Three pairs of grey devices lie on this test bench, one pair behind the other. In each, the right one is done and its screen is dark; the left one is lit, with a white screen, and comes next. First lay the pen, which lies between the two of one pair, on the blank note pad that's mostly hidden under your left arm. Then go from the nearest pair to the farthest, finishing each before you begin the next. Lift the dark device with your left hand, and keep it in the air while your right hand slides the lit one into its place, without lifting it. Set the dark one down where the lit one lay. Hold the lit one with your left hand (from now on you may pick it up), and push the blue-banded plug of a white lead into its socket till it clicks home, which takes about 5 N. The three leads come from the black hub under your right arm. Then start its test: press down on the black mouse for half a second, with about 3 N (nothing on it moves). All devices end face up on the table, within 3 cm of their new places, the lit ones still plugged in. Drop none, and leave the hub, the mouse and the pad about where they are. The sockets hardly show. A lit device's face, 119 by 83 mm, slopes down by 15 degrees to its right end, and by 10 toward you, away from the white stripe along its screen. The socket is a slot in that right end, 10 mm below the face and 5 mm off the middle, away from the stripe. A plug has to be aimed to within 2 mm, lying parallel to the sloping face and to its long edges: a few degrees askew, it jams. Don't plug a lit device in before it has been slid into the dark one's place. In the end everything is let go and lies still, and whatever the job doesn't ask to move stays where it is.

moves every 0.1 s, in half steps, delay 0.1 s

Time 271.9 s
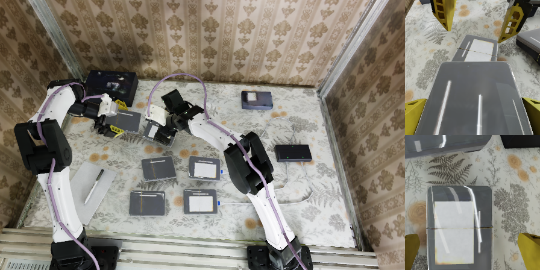C558 R463702382444575535530479593093 L431693382582557505497514401083

L500496500
L500496500
L500496500
L500496500
L500496500
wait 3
L500504500
L500504500
R499508498 L500504500
R498514497497500499500 L500504500
R498516497 L500504500
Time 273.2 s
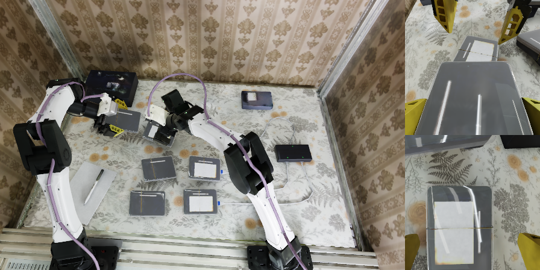C558 R463702382444575535530479593093 L431692382582557506497515401083

R500520496 L500504500
R497518495496500497500 L500504500
R497518495 L498504501
R498522492 L498504501
R498518492 L498504501
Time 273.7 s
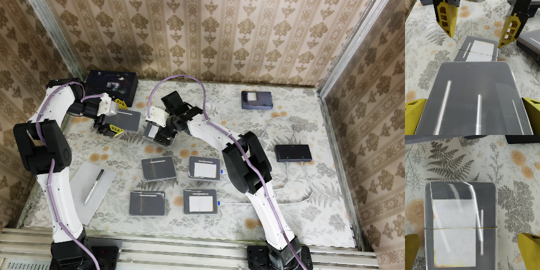C558 R463706382445577534529480593093 L431692382582557506497515401083

R496510493 L500504500
R498510492
R498512492
R498512492 L498504501
R500512491
R499512489
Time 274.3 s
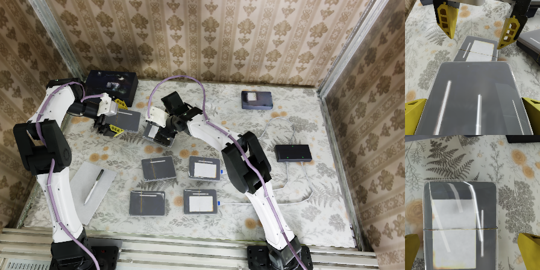C558 R462705382445576534530479593093 L431692382582557506497515401083

R500512491
R501510493
R501504497
R502502499
hold
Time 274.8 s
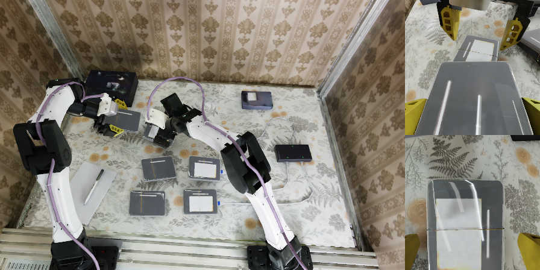C558 R462707381445577533529480594093 L431693382582557506497515401083

hold
R502506499499500498500
R503512496496500497500
R503524496495500496500
R504530495494500497500
R504526495495500496500
R503522496
R503518496496500497500
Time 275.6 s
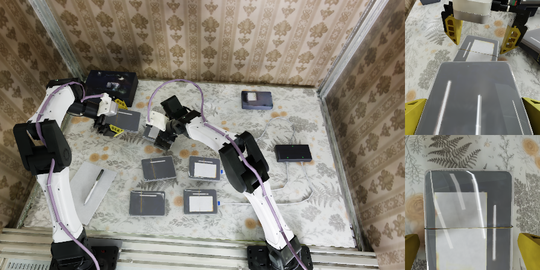C558 R463711380447578532529482594093 L431693382582557506497515401083

R503520496
R503522496495500496500
R500520500
R498518505499502498500
R498506505
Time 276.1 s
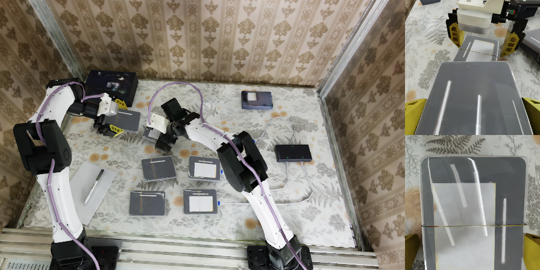C558 R463716380449580530529483594093 L431693382582557506497515401083

R496498505
R496494505
R496494505
R495494503
R496492505
R496492505
R495492503
R495492503
R497492502
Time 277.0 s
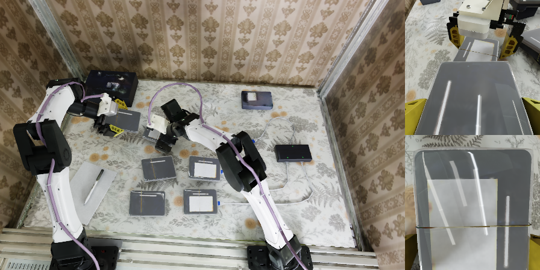C558 R463716380449580531530483594093 L431693382582557506497515401083

R498494501
hold
hold
R500498500500500500460
R501498502500500500460
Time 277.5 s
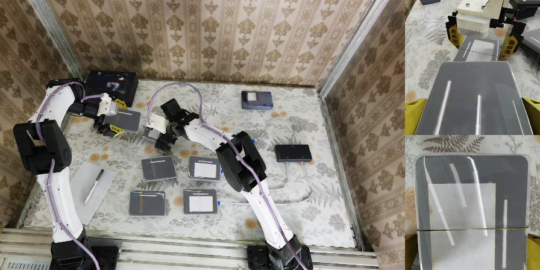C558 R463715381449580532530482594083 L431693382582557506497515401083

R500500496498498501460
R500500496498498501460
R500500496498498501460
R517502497498494501490
R531502498498490501490
R559504499497484502490
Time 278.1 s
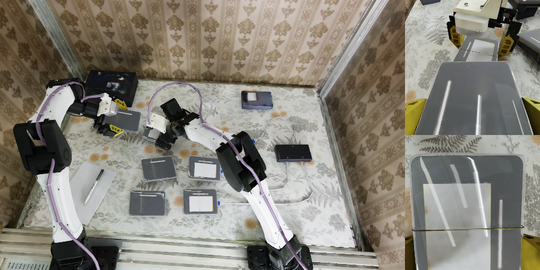C558 R463716381448580532530482594083 L431693382582557506497515401083

R583504497497478499490
R612506499497478495490
R633506501497480490490
R626508500498486488490
R629508501497486486490
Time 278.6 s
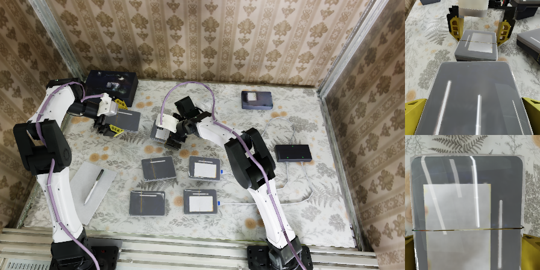C558 R473715381439575524517484597083 L431693382582557506497515401083

R631510497498486485490
R627510493497486483490
R634512489497486483490
R637512487496484484490
R628512483496486484490
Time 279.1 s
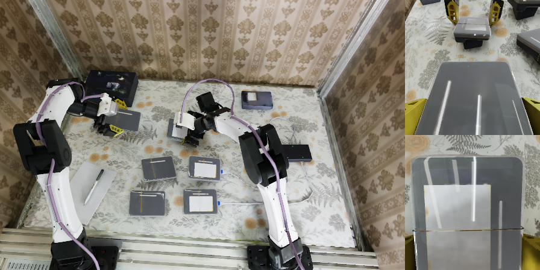C558 R488715384436574519508482598083 L431693382582557506497515401083

R632512481495486482490 L522504499500504500490
R634514477495484482490 L543506499500510500490
R623514474492486482490 L547508499500510500490
R620514474492488482490 L567512497497514499490
R618516473491490480490 L578512500500516500490
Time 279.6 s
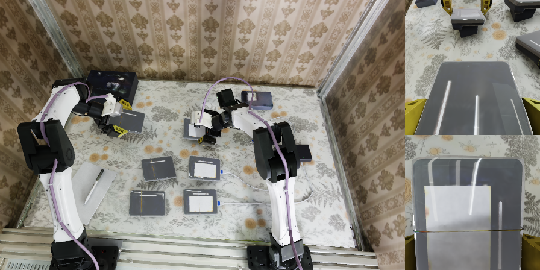C558 R502714385433573514499479598083 L437694382582557501491515401083

R613516473491492480490 L579512502500516500490
R609516473488496479490 L583514504502518499490
R600518474488498479490 L580518508504518500490
R589518475488500479490 L571518508504516500490
R578518475488502479490 L566532507504516500490
